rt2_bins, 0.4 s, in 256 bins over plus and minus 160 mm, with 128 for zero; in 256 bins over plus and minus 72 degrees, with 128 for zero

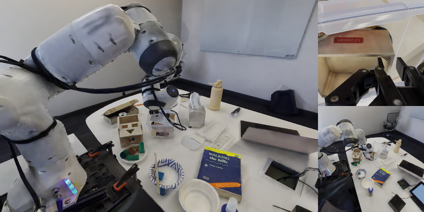R 600 183 107, 21 58 -79, -65 68 33, 28. Camera -11 -470 647, 62 64 -45, 71 -71 -2

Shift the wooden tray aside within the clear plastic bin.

0 128 128 128 128 128 128 175
